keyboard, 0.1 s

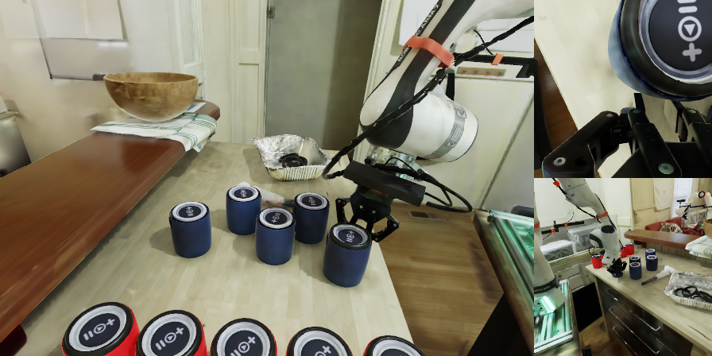R 199 403 489, -26 94 -20, -85 -13 51, 23. Camera 440, 2 45 89, 100 -4 0

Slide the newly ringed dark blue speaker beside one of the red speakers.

> a6 r1 s10 x1
